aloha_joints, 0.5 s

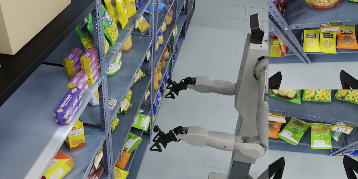R joints 5 -9 1 96 1 -40 1, 605 -285 -239, 78 -7 -62, 4 -99 17, 89. L joints -6 9 -1 -97 0 40 0, 598 280 -245, 78 6 -62, -3 -99 -14, 89. Torso joints -60. Base. Camera 341 1769 1294, 20 -78 -59, -97 -25 0
[-0.097, 0.152, -0.013, -1.692, 0.005, 0.702, 0.004, 0.99, 0.080, -0.164, 0.017, 1.681, 0.015, -0.701, 0.012, 0.99, -0.060, 0.000, 0.000, 0.000]

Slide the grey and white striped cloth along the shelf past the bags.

[-0.097, 0.152, -0.013, -1.700, 0.005, 0.705, 0.004, 0.99, 0.080, -0.164, 0.017, 1.691, 0.015, -0.709, 0.012, 0.99, -0.045, 0.000, 0.000, 0.000]
